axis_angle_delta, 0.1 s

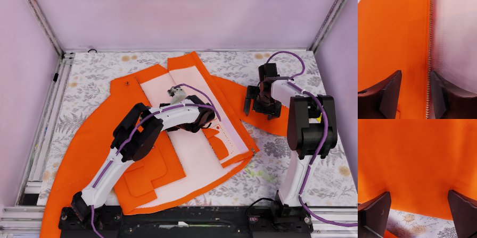R 399 -289 25, 31 -7 -95, -20 -98 0, 80. L 354 100 40, 53 70 -49, 43 -71 -56, 39. Camera -173 0 971, 50 2 -86, 1 -100 -2

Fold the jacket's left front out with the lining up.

right position: -0.5 0.1 -1.7; rotation: 0.17 0.99 0.00 2.5; gripper: 8.0
left position: -3.5 -0.3 0.6; rotation: 0.35 0.94 0.00 7.2; gripper: 4.0
